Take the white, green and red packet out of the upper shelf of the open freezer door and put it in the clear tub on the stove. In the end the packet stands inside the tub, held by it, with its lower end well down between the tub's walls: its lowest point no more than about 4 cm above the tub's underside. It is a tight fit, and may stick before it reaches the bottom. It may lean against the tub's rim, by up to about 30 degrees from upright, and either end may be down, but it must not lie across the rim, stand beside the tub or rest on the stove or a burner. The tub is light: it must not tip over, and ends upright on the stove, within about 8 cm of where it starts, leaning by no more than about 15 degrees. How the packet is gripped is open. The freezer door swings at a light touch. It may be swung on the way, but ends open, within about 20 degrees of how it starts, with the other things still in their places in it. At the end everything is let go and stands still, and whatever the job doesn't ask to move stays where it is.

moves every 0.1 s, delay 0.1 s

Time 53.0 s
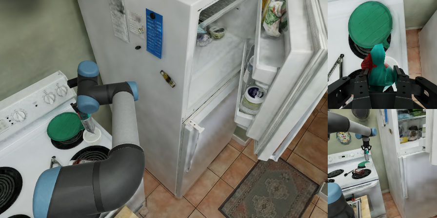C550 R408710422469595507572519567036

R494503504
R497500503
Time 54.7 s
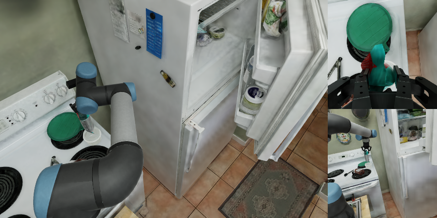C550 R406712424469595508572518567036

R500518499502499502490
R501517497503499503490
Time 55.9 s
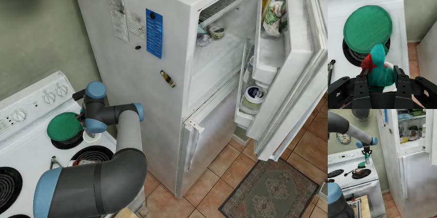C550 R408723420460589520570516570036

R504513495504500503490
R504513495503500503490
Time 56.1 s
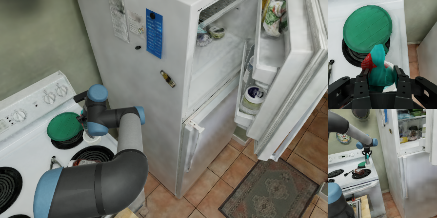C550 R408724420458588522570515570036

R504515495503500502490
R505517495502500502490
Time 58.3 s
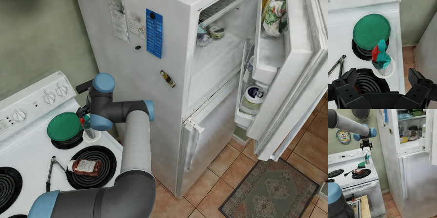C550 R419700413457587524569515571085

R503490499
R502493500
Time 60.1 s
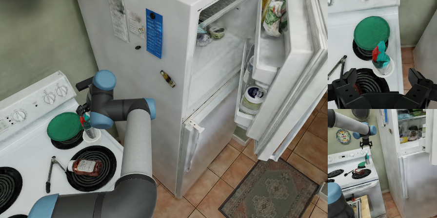C550 R420696413457587525569514571085

hold
hold
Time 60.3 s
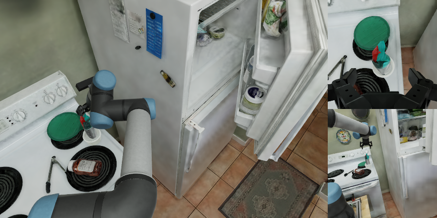C550 R420696413457587525569514571085

done
